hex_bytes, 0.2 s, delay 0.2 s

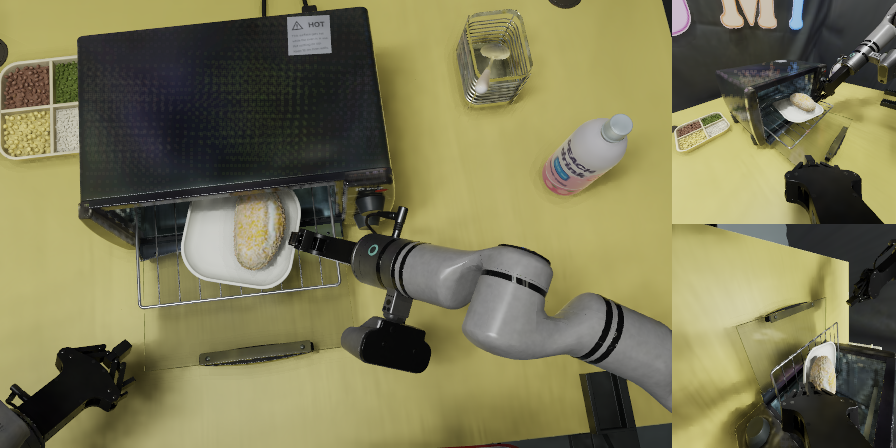R -43 764 165, -60 74 30, -75 -65 11, 11. L -257 757 29, 49 62 62, 78 1 -62, 0. Camera 869, 0 97 24, 100 0 0

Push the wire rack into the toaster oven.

7C178375378776A88B94782A85788580A7FD7FCFFF
